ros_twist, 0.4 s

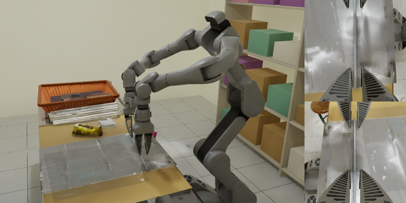R 501 49 68, 2 41 -91, 100 -5 0, 27. L 506 232 60, -1 0 -100, -100 4 1, 27. Base. Camera 900 1572 841, -29 -89 -34, -95 31 0

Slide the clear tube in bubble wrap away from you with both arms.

right_twist: {linear: {x: -0.002, y: -0.003, z: -0.034}, angular: {x: 0.00, y: 0.00, z: -0.02}}
right_gripper: {position: 0.028}
left_twist: {linear: {x: 0.019, y: -0.004, z: -0.018}, angular: {x: 0.00, y: -0.03, z: 0.00}}
left_gripper: {position: 0.028}
cmd_vel: {linear: {x: 0.000, y: 0.000}, angular: {z: 0.000}}
